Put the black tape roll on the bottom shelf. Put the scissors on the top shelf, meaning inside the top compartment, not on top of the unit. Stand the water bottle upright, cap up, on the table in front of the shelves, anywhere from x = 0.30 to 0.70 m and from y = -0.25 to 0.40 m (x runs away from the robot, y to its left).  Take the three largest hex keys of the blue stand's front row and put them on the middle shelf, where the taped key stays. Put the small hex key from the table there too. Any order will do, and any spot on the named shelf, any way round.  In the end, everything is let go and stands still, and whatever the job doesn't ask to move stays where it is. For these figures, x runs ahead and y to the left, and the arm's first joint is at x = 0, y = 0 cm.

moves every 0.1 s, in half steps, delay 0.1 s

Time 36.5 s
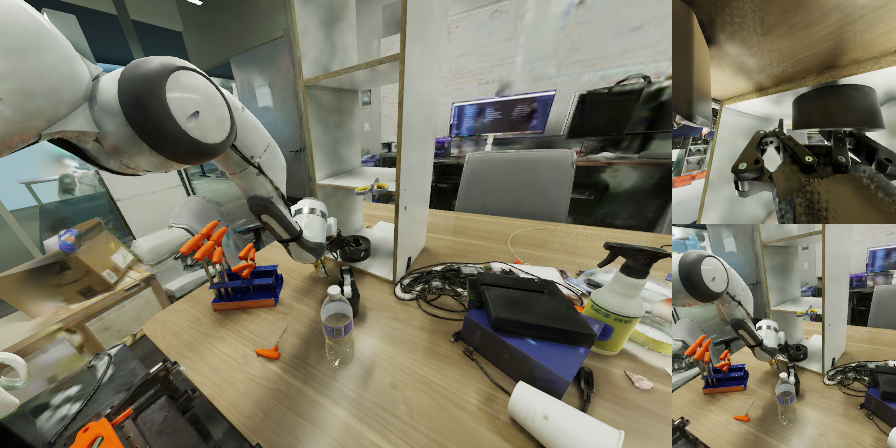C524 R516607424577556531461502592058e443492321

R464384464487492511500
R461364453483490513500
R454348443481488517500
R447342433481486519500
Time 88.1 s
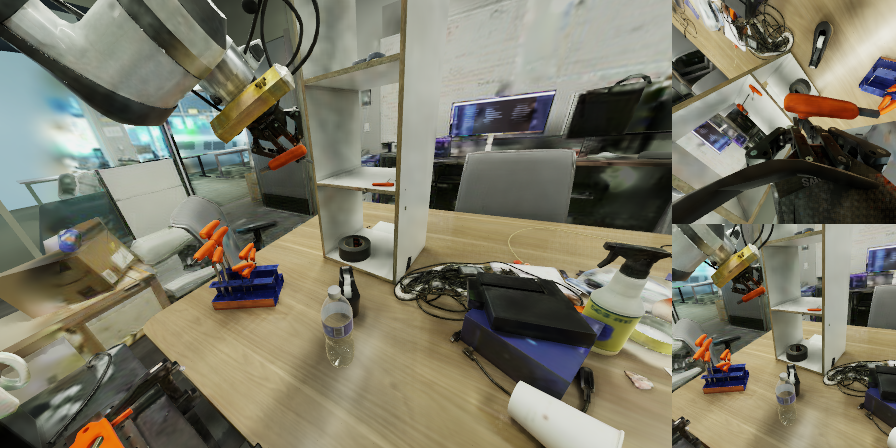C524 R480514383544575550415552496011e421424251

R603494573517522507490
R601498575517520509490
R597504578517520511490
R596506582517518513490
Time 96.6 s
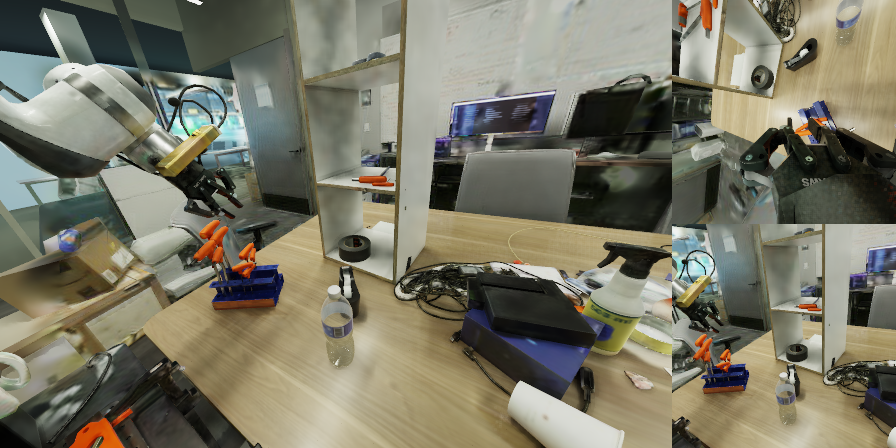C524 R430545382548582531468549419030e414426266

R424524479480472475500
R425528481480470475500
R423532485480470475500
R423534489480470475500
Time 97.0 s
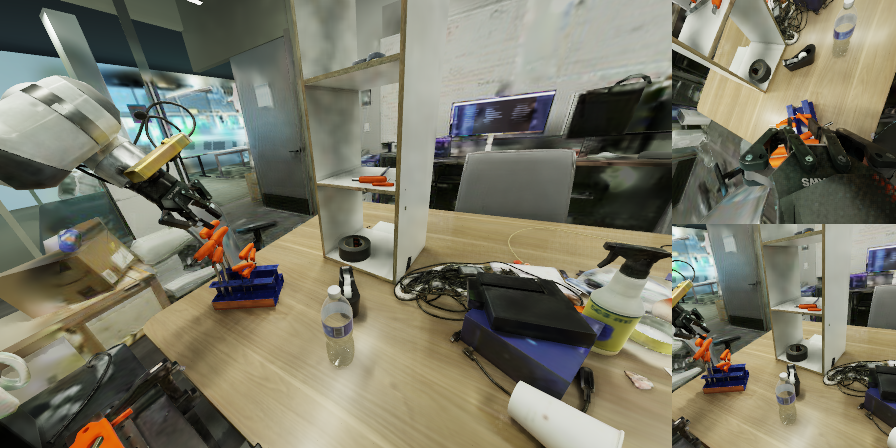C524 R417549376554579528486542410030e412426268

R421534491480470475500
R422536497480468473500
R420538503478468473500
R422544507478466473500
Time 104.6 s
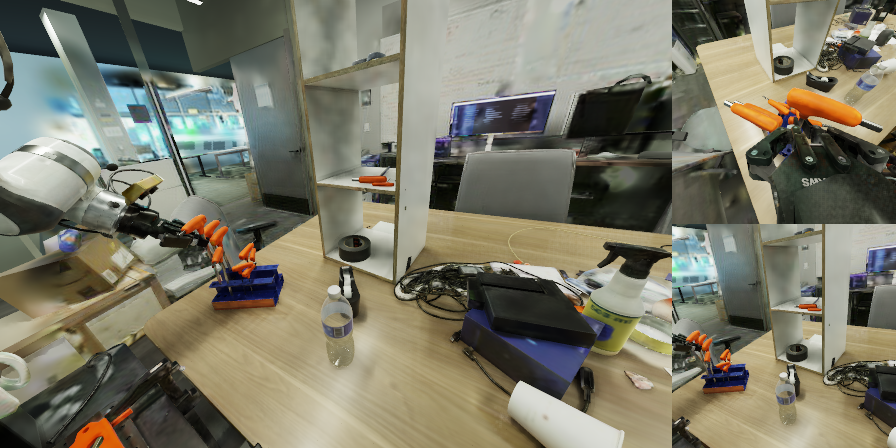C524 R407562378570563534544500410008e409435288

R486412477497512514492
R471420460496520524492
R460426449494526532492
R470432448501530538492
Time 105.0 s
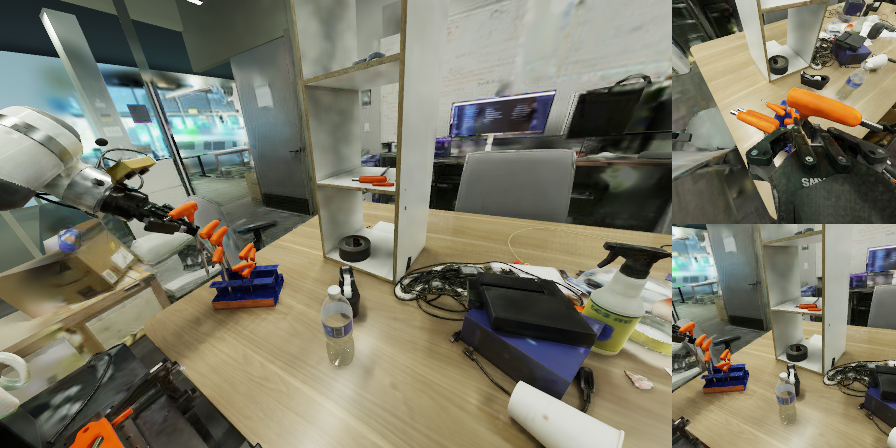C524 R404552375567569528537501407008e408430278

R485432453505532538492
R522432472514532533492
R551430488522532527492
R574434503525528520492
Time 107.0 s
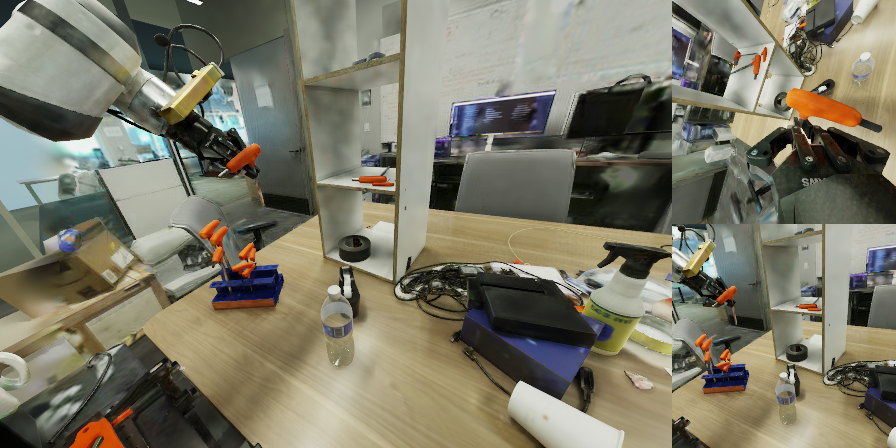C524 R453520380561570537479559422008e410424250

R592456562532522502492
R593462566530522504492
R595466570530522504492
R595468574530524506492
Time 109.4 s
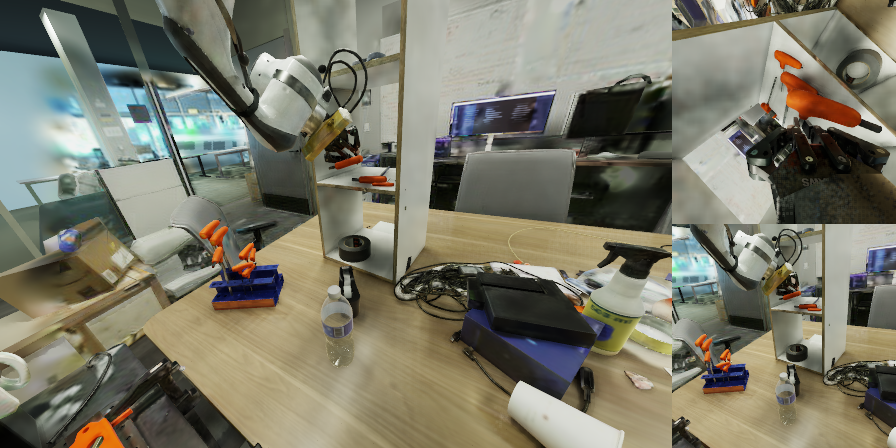C524 R518525426565565539425562522008e445447295

R547540569519516515492
R540538561515516513492
R534536558515514513492
R527530548511512509492
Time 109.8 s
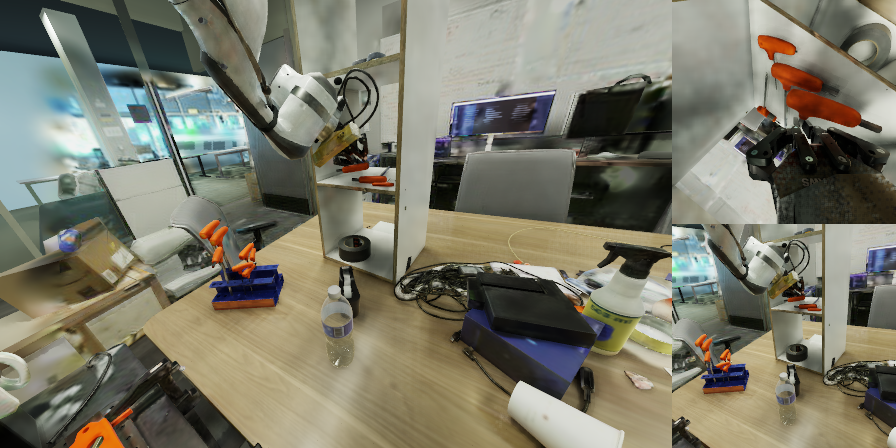C524 R523530433563567540422554533008e449455301

R523530539509508507492
R520530533504506506492
R516530527504506504492
R516530525
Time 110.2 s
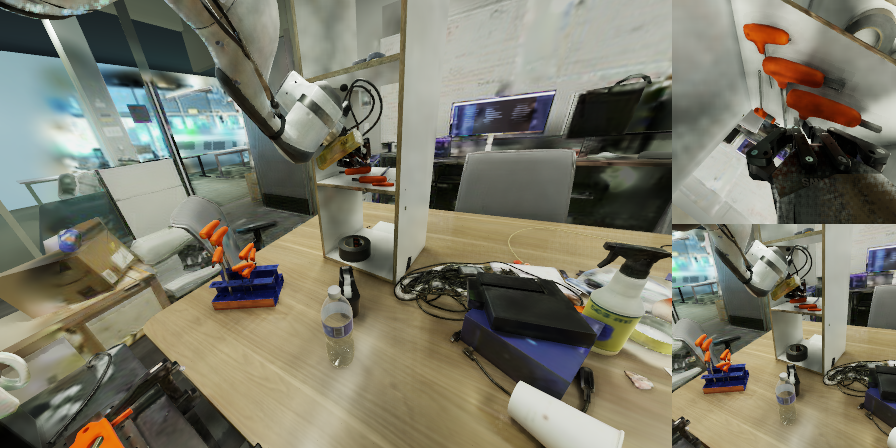C524 R526533437562567540422550537008e451460304

R514532525
R514530525
R512528523
R509522521
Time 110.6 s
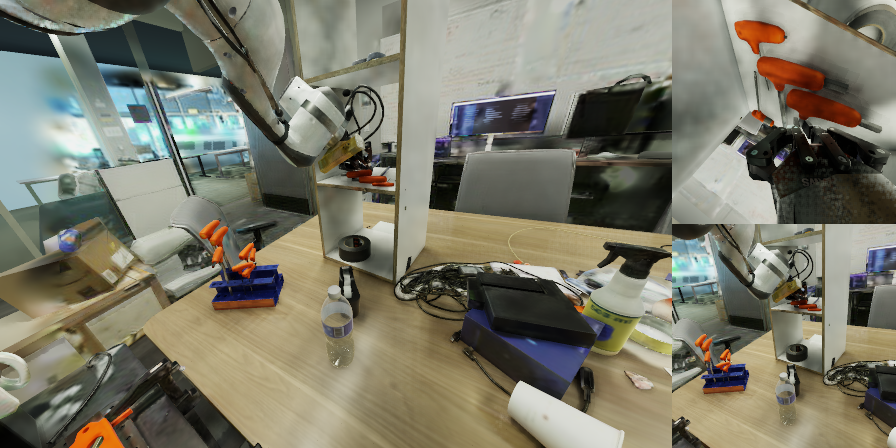C524 R527536438562568540422549538008e452462305

R507518520
R507514518
R505512518
R505510516
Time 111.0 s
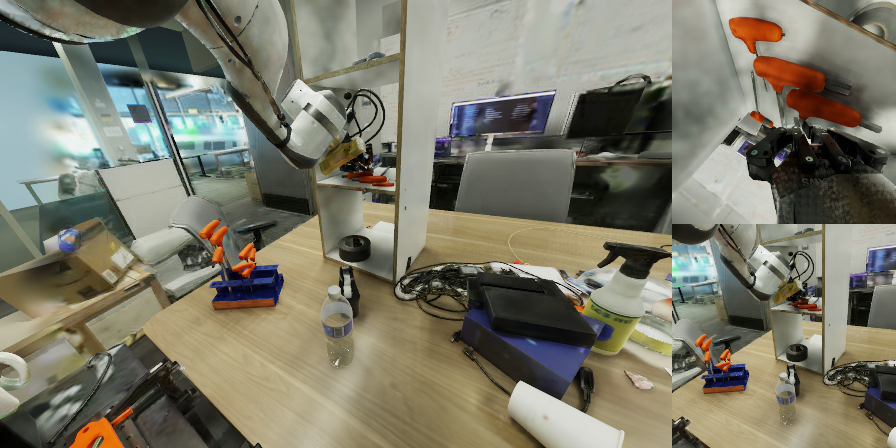C524 R527537439562568540422549538009e453464306

R503508512
R500504506
hold
R502502496
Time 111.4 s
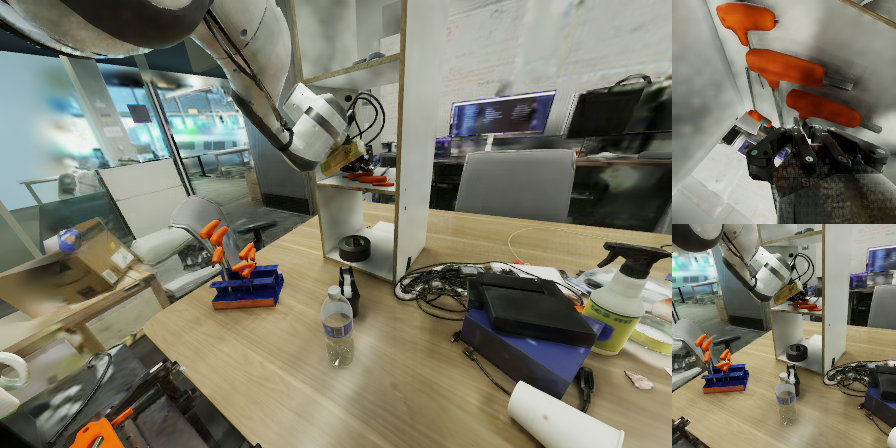C524 R528538441562567541421548539008e453467307

R502502494
R501502492
R501502492
R502502494
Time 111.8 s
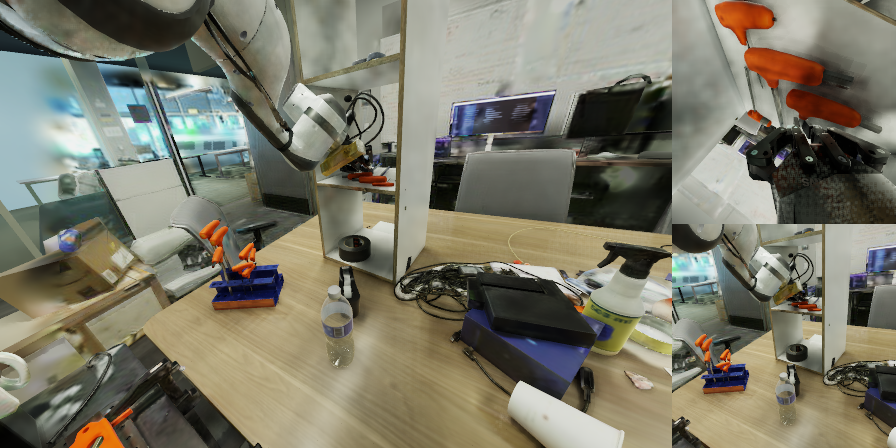C524 R528538441562567541422549539008e453467308

R502502494
R502502494
R502502494
R500502494498500500522
R500502494498500500522
R498502494498500500521
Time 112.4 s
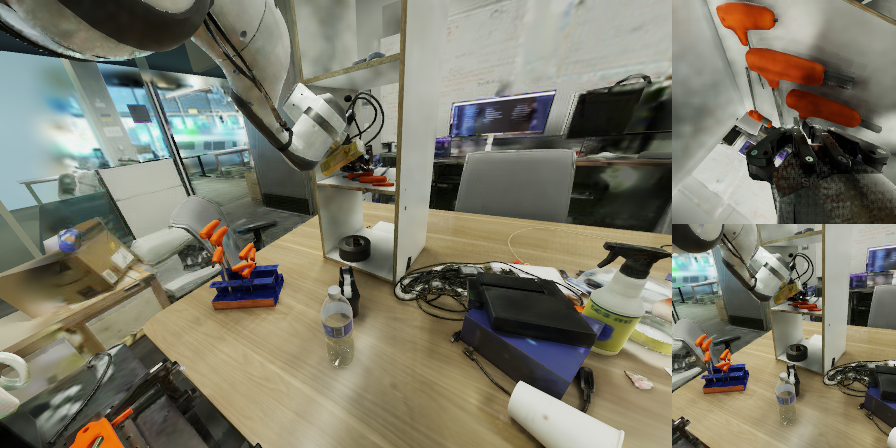C524 R528538441562567540422549539013e453467308

R492504497498498502512
R473494492
R459482483
R442462472498496500500
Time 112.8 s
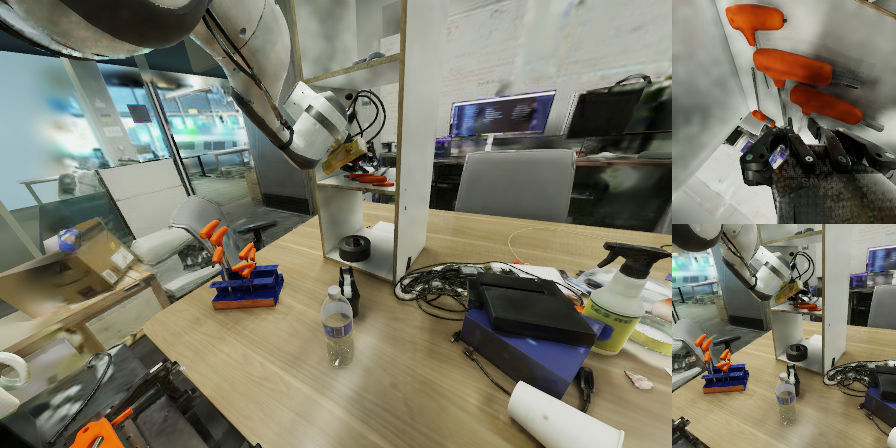C524 R529537440563567540423550540030e452466307

R431444463498494498500
R429426459497486486500
R431418455494476476500
R424438447488470471500
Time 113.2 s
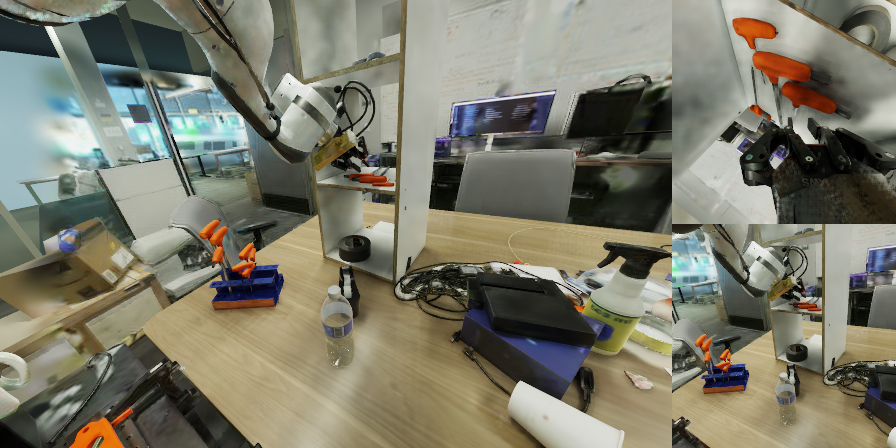C524 R521532438563566541422552535029e449459304

R418462441482466469500
R409486436478466473500
R403498434476466476500
R403504436474466478500
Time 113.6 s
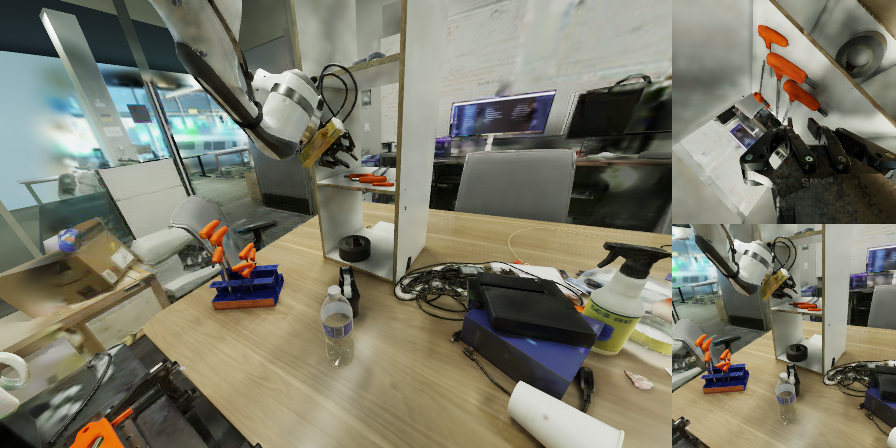C524 R510527433566561544427566518029e442449299

R403504436474466478500
R406504438472466478500
R408504438472468478500
R410504438472468478500
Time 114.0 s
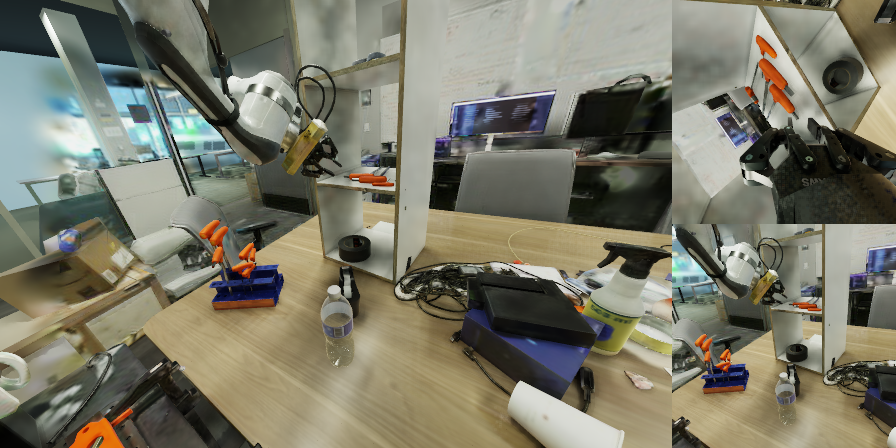C524 R497531425565561545433574498029e437443294

R412504438472470478500
R412504440470470478500
R410502442470470478500
R410502444472470478500
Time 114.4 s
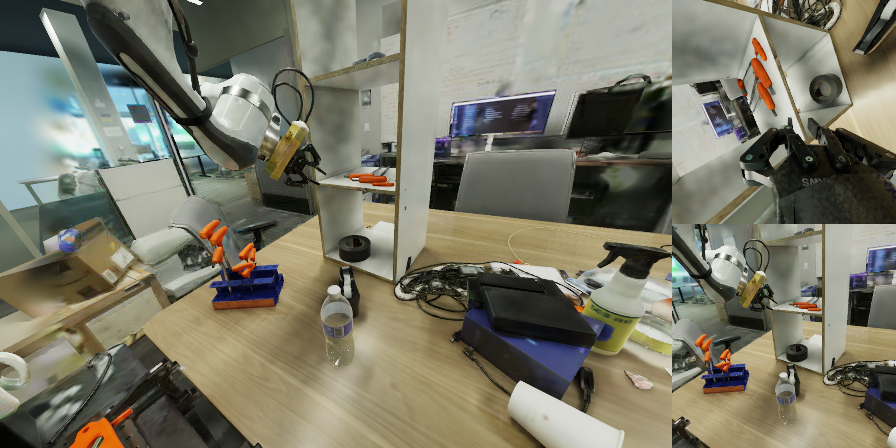C524 R485536418564562545441577478029e432438290

R410502446472468478500
R410504446474468478500
R412504448474470478500
R412502450474470478500
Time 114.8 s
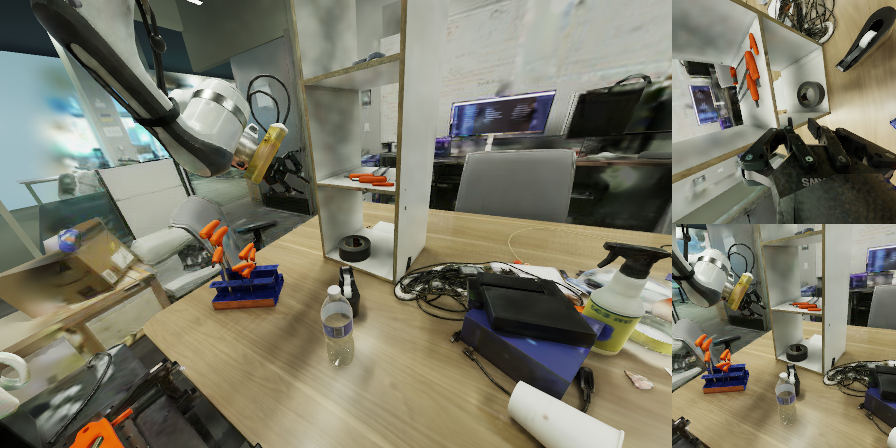C524 R472540410564563544451577459029e427435286

R411502452474470478500
R411502452474470478500
R413502452474470478500
R413504454474470478500
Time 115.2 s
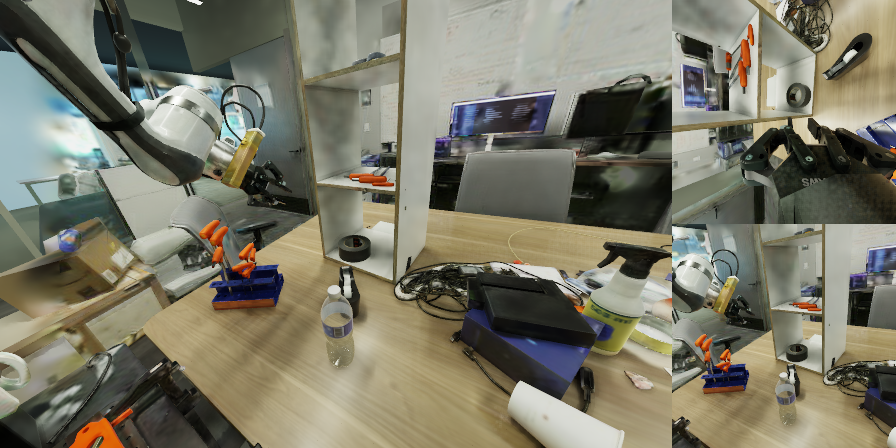C524 R459544403564564542464574443029e423432283

R413504454475470480500
R413504456475470480500
R413506456475470482500
R413506456475472482500
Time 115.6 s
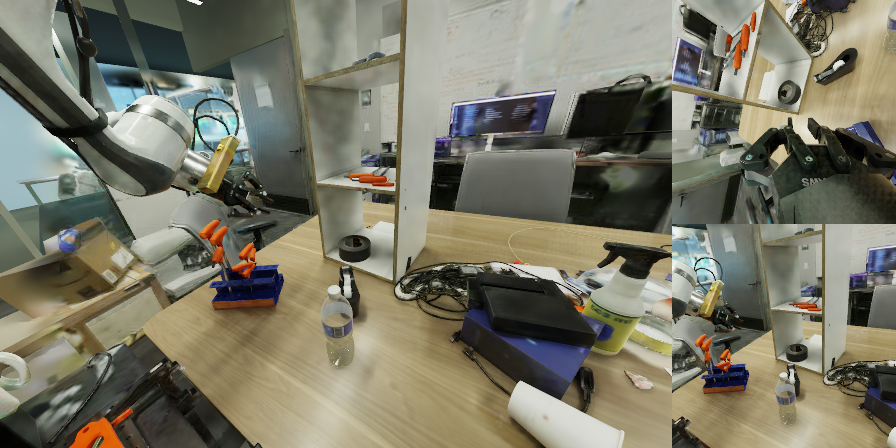C524 R447549396565563542480567429029e419431281

R411506456475472482500
R411508458473472482500
R411508458473470482500
R411510460473470482500
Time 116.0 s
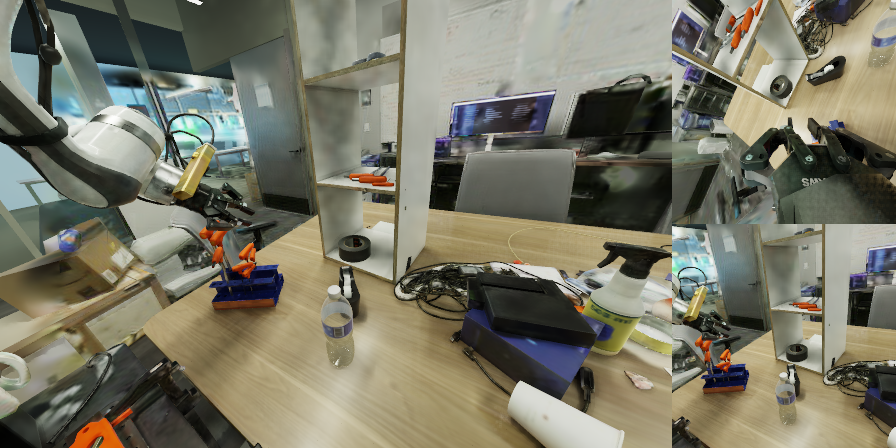C524 R435553388566564540495557418029e416431280

R413510462475470482500
R413512462475470482500
R411516464473470482500
R411522466473470482500
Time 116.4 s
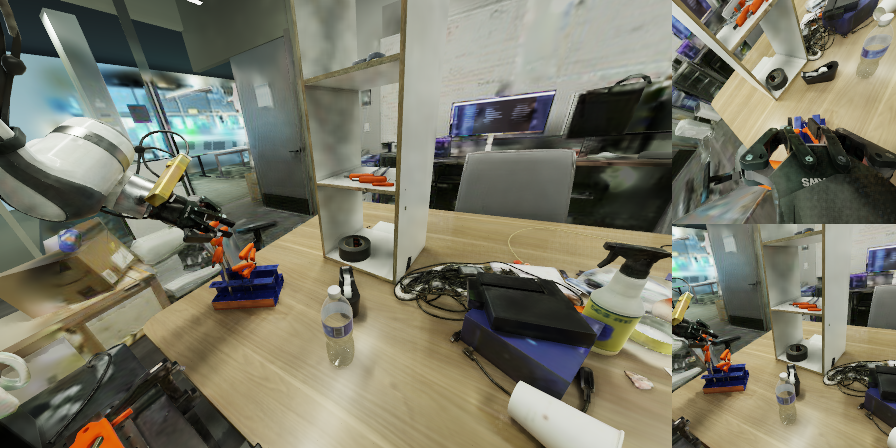C524 R423558381566563539512543411029e413431280

R410526470471468484500
R410534472471468484500
R412540476469468482500
R433528489479476487500
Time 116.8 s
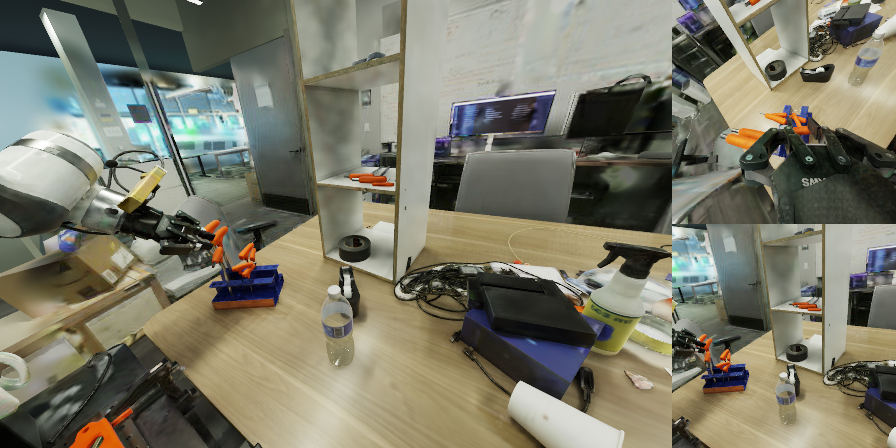C524 R412562374567563539528527408029e409431281

R446536496479476489500
R454540505479474489500
R459540511481474491500
R465538520485476493500
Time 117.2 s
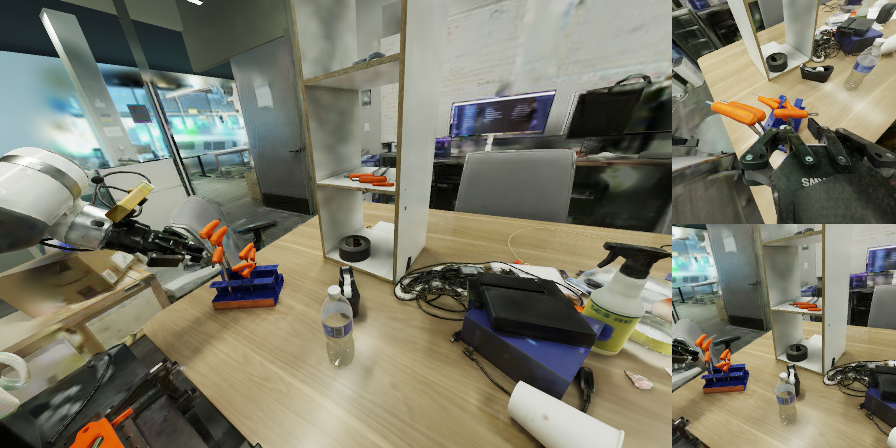C524 R407569369568563538539512409029e407434285

R472532530490478495500
R476526538494480496500
R479522540496482496500
R481518539498484498500
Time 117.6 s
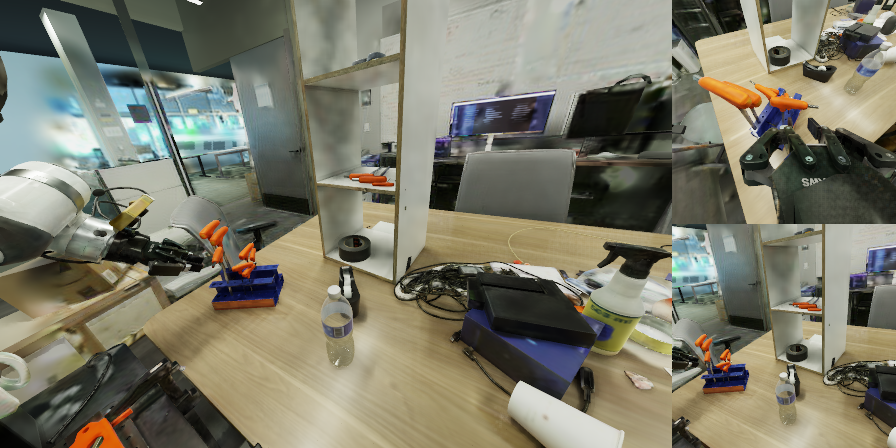C524 R406574367568563538547504412029e407436289

R483518539498486498500
R483516539498486500500
R483516539498486500500
R480510537500488500500
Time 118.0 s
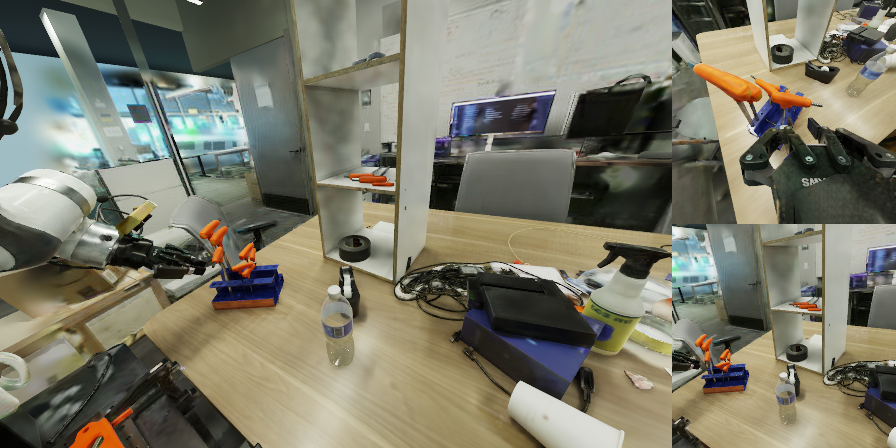C524 R406577368568563539550499413029e407438292

R478506536502490502500
R478502536502490504500
R478498536504492504500
R478496536504492504500
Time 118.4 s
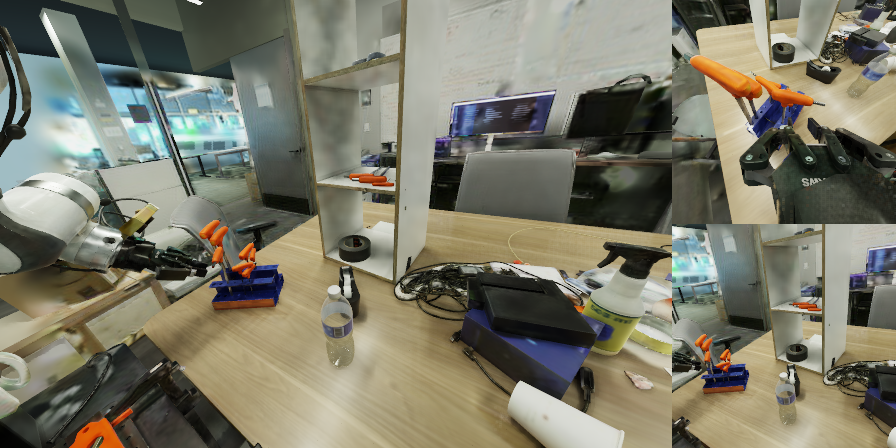C524 R407579368568563539551498414029e407439294

R478496536504492504500
R480498529502494504500
R483502517502496504500
R489504509
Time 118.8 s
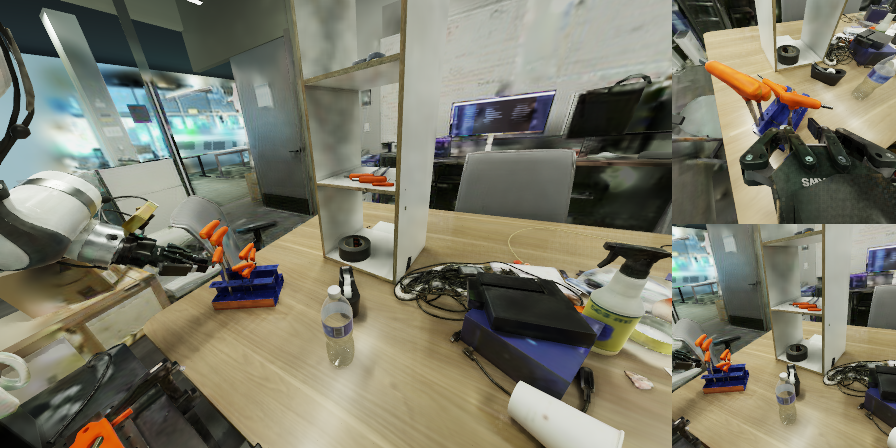C524 R405578372566562541553499415030e407439294

R492504501
R496502498
hold
hold
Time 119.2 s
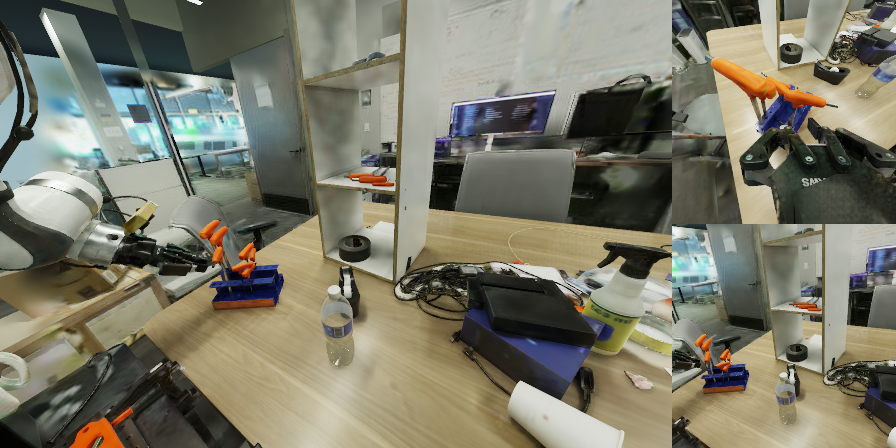C524 R404579373565563542554500416030e407440295

hold
hold
hold
hold
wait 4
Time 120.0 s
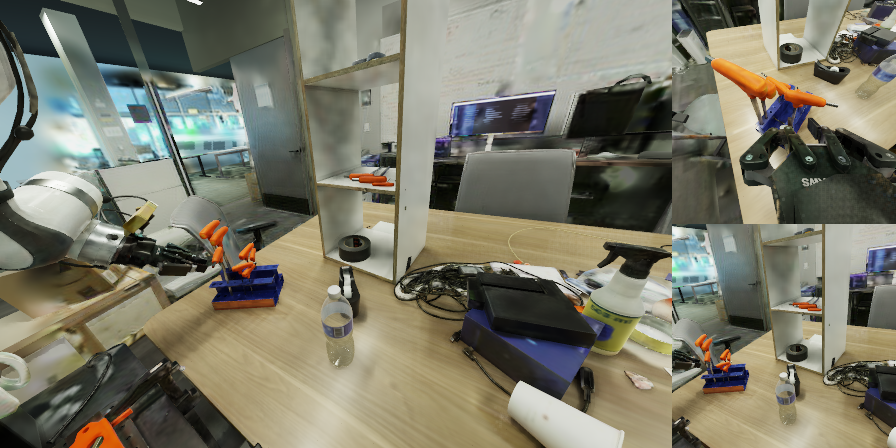C524 R404579373565563542554500416030e407440295

hold
R517516513e507510514
R549550537e517534545
R565570548e524548559
R555566540e520544555
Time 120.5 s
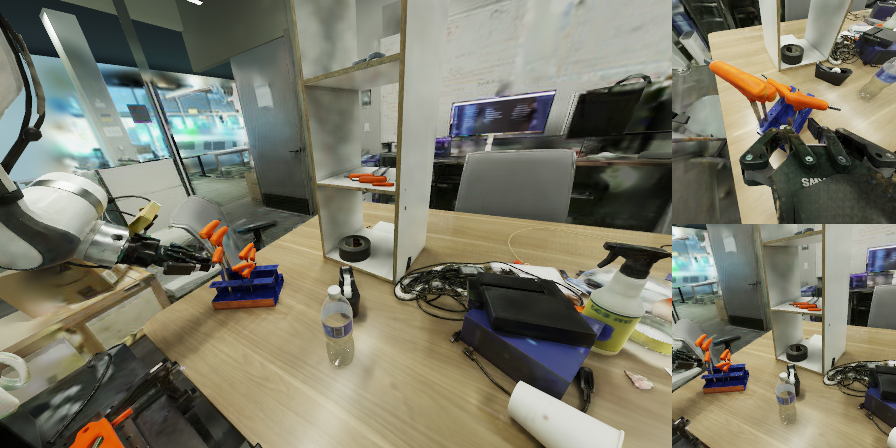C524 R407580375565562543555501416030e408441296

R532550526
R507528518
R495512512
R495504510
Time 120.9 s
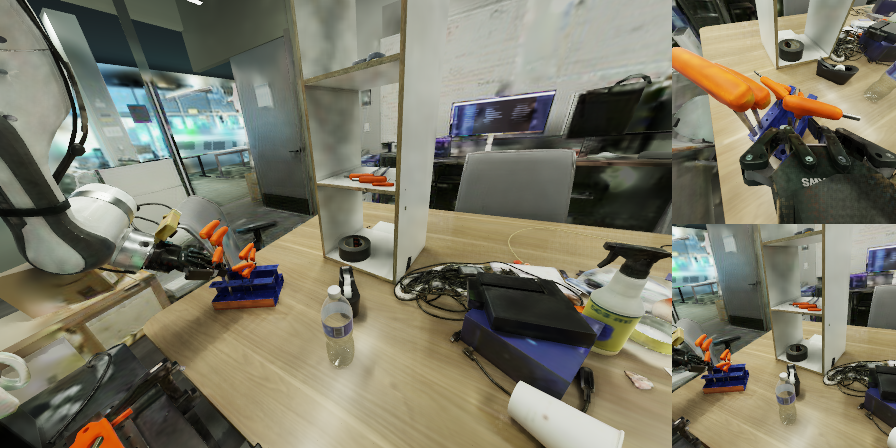C524 R413587378565563542554500416030e411445301

R495504508
R496504506
R498504504
R500504504
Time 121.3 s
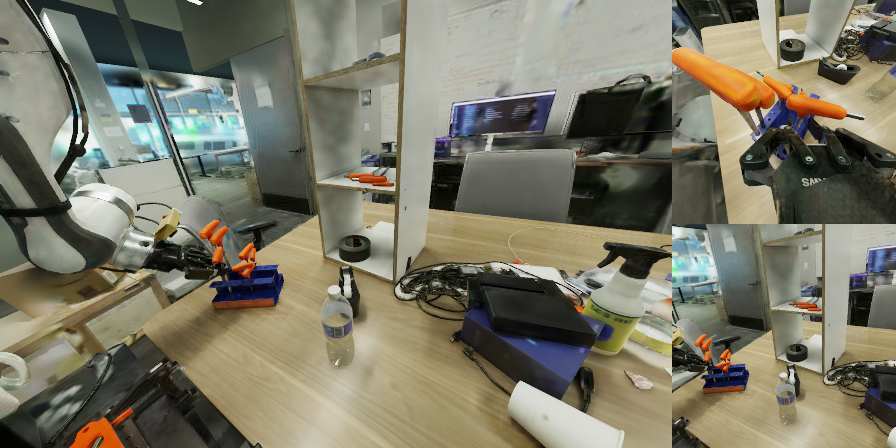C524 R412587379565563542554501416030e411445302

hold
hold
hold
hold
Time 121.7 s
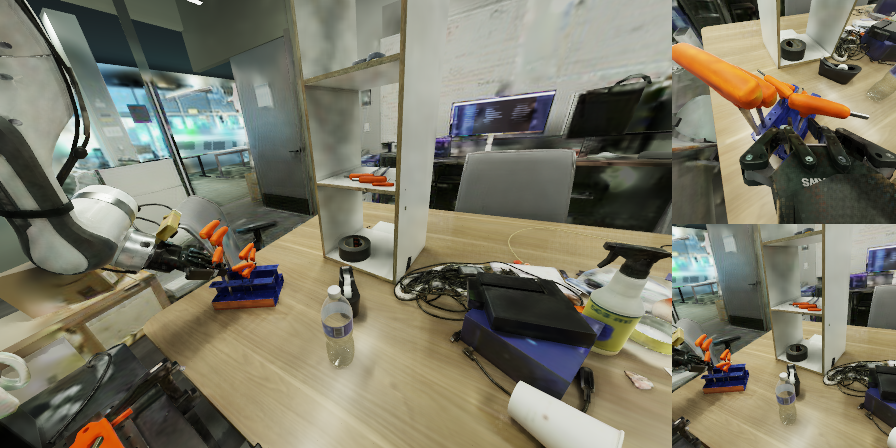C524 R412588379565563542554500416030e410446302

hold
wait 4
R502498498500500500471
R502498498500500500471
R502498498500500500473
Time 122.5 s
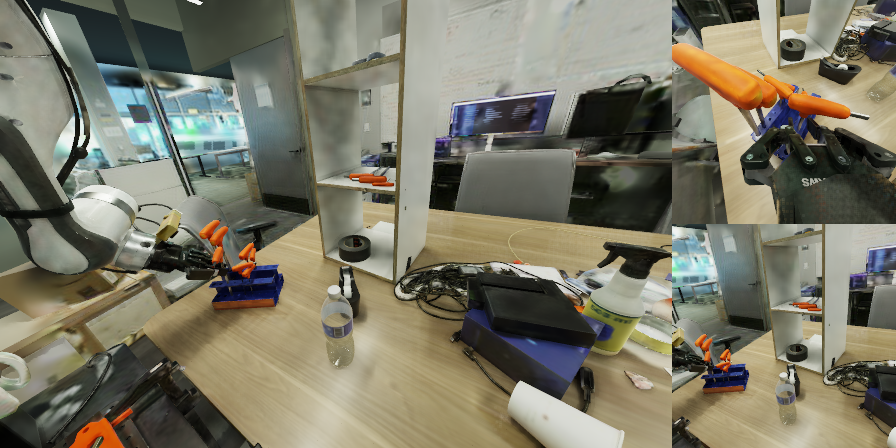C524 R412588379565563542554500416022e410446302

R502498498500500500482
R502498498500500500491
R502498498500500500494
R502498498500500500494
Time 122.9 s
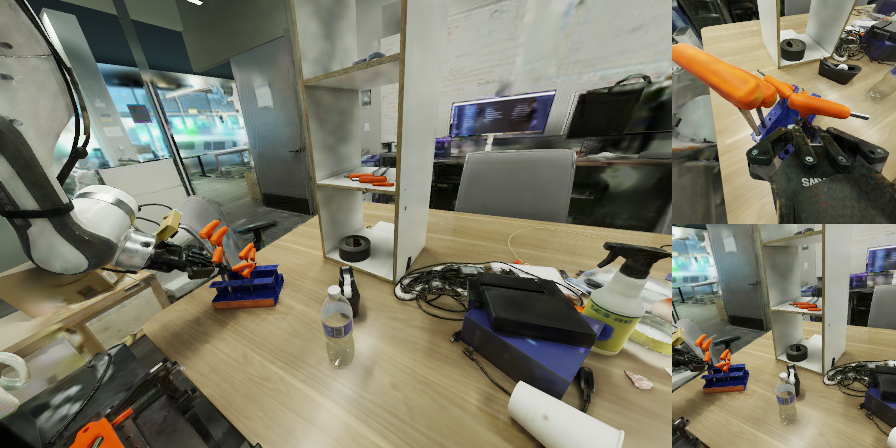C524 R412587379565563542554500416006e410446302

R502498498500500500494
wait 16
R500476498
R500456500
R500436500
R500424498
R498418498
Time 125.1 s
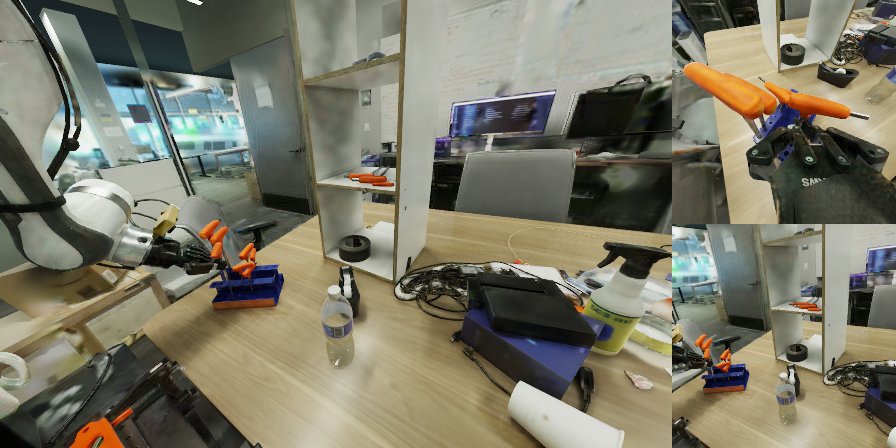C524 R413582379565562543554501416006e410443299

R496418498
R494422498
R492424497
R490424495
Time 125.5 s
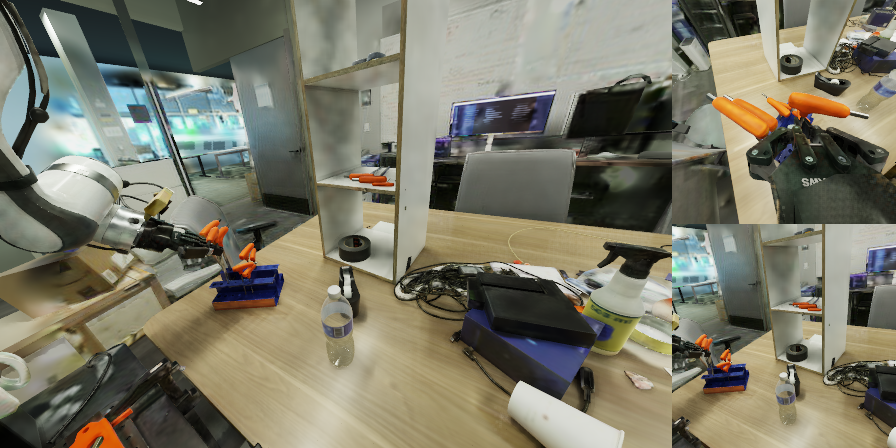C524 R414570380566561543554501416006e410436290

R488422495
R483418481505506510494
R476416470513510515494
R471426452524516522494
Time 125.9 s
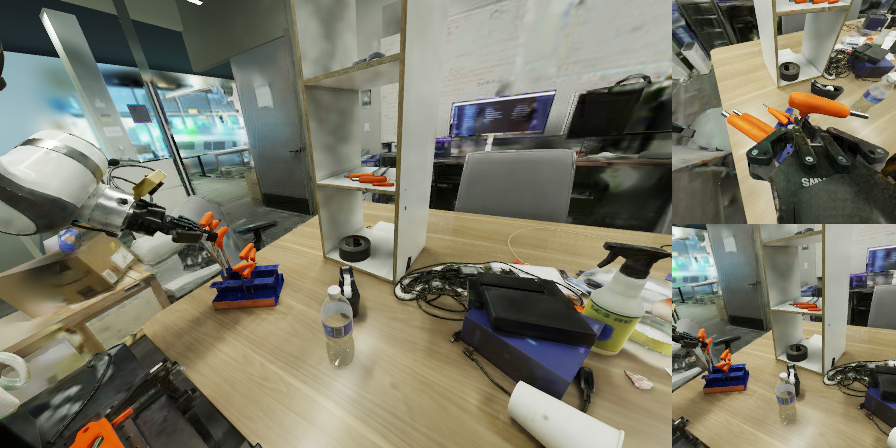C524 R413559378566561543552503415006e410431280

R468436442532522526494
R482446445538524529494
R493450454540526529494
R514450471542526529494
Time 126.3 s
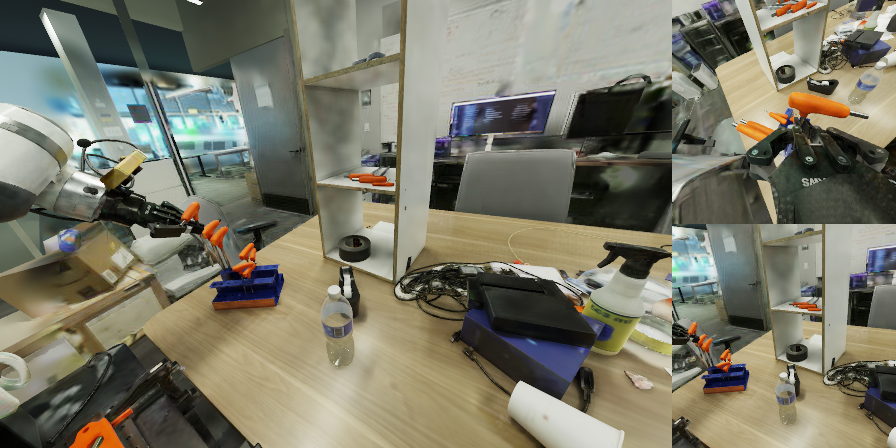C524 R411550371564561546542522412006e408426267

R529446488544526529494
R544444505544524529494
R553442518546522529494
R560442526548520527494
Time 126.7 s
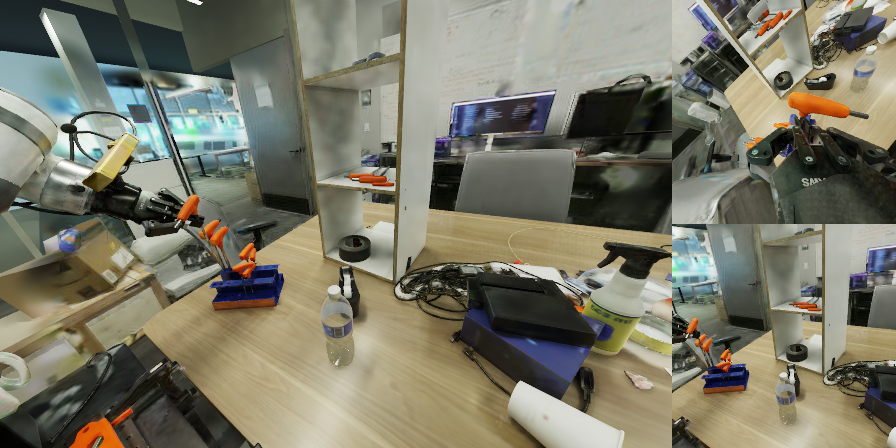C524 R417543368563559550525545415006e408424255

R564442532548520525494
R565442536546520525494
R565442538546518523494
R565444542544518523494
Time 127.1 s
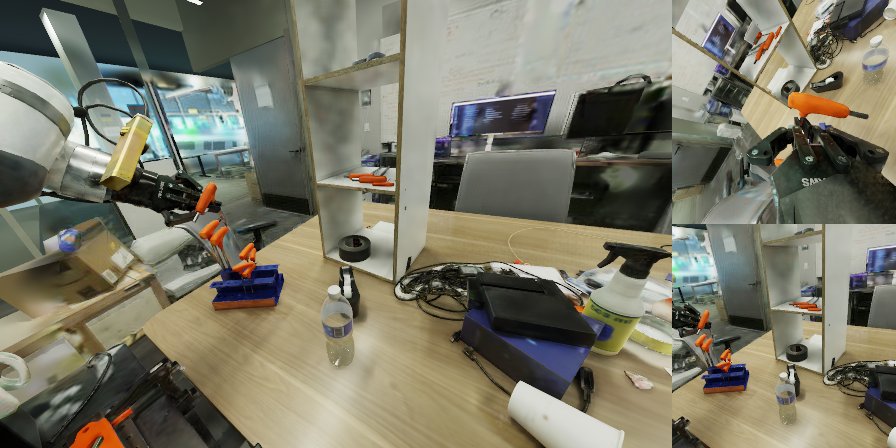C524 R429535370564553556510566426006e409424249

R565444544544516521494
R565446546542516521494
R566444550541516519494
R568444556541516519494
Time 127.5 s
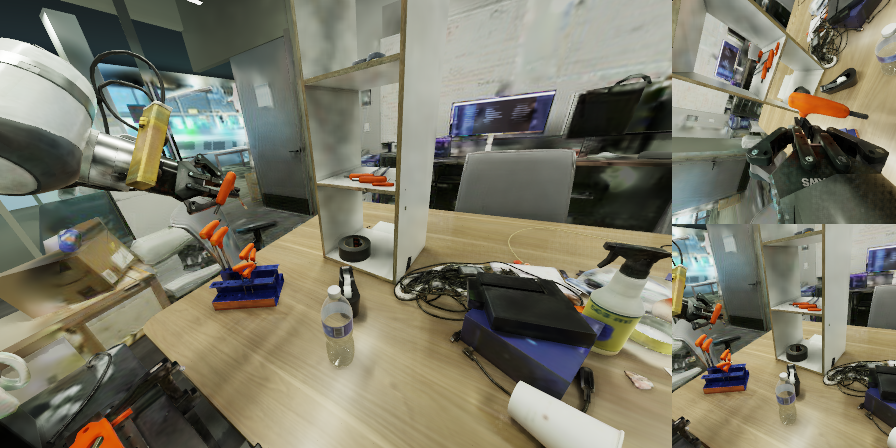C524 R441529373565547560496581441006e409423246

R568442562541514519494
R571444565541514519494
R573446565541514519494
R573450569539514517494
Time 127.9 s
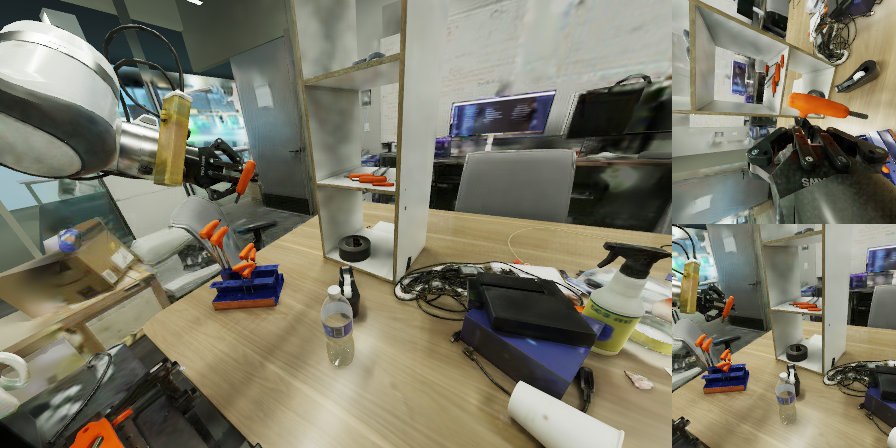C524 R453521377568539563485591460006e411423246

R573456571537514518494
R575460575537514520494
R578462579537514520494
R582464581535514520494
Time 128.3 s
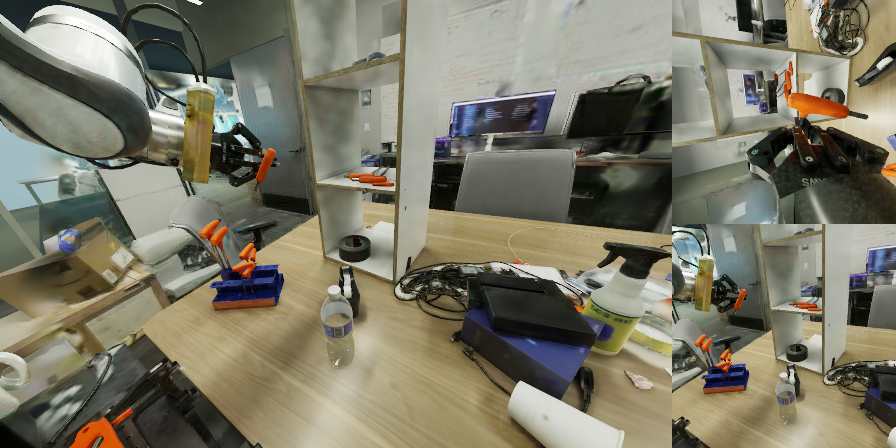C524 R464514381570532564475595480006e412423248

R582468585535516520494
R584470587533514520494
R584474589533514520494
R584478592531514520494
